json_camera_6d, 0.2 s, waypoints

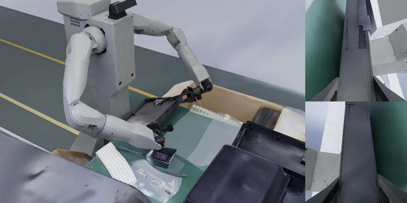R 8 145 1923, -7 -34 94, 31 89 34, 47. L 189 -15 2175, -86 41 -30, -31 -89 -34, 44. Camera 1309, 0 -83 -56
{"right": {"position": [0.008, 0.145, 1.923], "rotation": [0.947, -0.319, -0.038, 0.313, 0.886, 0.341], "gripper": 0.047}, "left": {"position": [0.189, -0.015, 2.175], "rotation": [0.407, 0.198, -0.891, -0.306, -0.890, -0.338], "gripper": 0.044}}

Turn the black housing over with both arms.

{"right": {"position": [0.011, 0.139, 1.919], "rotation": [0.946, -0.323, -0.040, 0.316, 0.882, 0.348], "gripper": 0.005}, "left": {"position": [0.194, -0.015, 2.174], "rotation": [0.411, 0.201, -0.889, -0.312, -0.885, -0.345], "gripper": 0.000}}
